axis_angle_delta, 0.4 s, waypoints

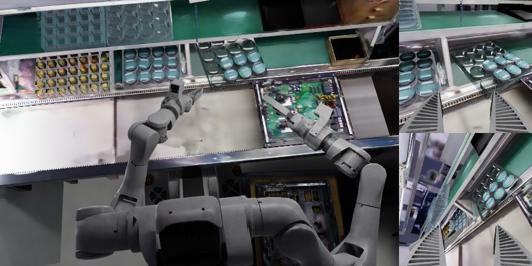R 401 -316 239, 77 53 -35, -4 -51 -86, 94. L 558 -28 126, 72 -34 -60, -38 -92 7, 93. Camera -28 -30 1252, 32 -2 -95, -10 -100 -2

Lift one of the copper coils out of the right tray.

right position: 0.5 -0.9 -0.1; rotation: 0.94 0.35 0.05 7.7; gripper: 9.4
left position: 1.8 -4.6 -1.0; rotation: 0.57 0.33 -0.75 4.1; gripper: 8.7
